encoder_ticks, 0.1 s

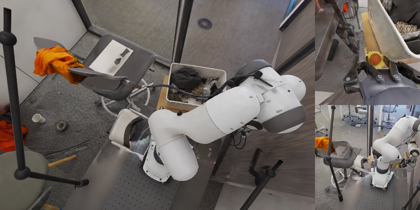R joints -37 44 -5 -122 39 130 8, 347 -197 116, -4 63 -77, 100 8 1, 60. Camera -97 3 1165, 31 17 -93, 48 -88 0
1626,2554,1994,662,2494,3523,2137,60

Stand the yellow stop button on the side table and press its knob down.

1626,2531,1989,649,2489,3513,2140,60
